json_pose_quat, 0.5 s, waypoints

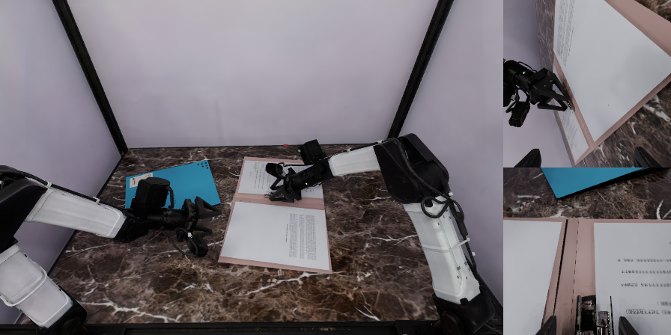R 438 -59 23, 10 80 -60, 99 -13 0, 49. L 273 126 79, 30 -83 -48, -20 44 -88, 72. Camera -185 2 657, 77 1 -64, 0 -100 -2
{"right": {"position": [0.438, -0.059, 0.023], "rotation": [0.298, -0.670, -0.591, -0.337], "gripper": 0.049}, "left": {"position": [0.273, 0.126, 0.079], "rotation": [0.077, -0.163, 0.844, -0.504], "gripper": 0.072}}

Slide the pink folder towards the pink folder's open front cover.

{"right": {"position": [0.440, -0.062, 0.017], "rotation": [0.299, -0.671, -0.589, -0.338], "gripper": 0.050}, "left": {"rotation": [0.075, -0.163, 0.845, -0.505], "gripper": 0.071}}
